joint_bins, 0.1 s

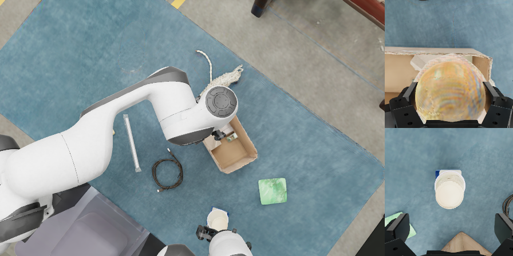R joints 10 -33 -16 -149 -10 116 115, 365 -302 290, -1 0 -100, -35 94 0, 85. L joints -24 26 -5 -89 1 111 124, 587 -65 233, -7 1 -100, 30 95 -1, 61. Camera 489 -91 1307, 5 4 -100, 64 -77 0

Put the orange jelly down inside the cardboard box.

128 128 128 128 128 128 128 254 127 130 128 132 128 127 127 64
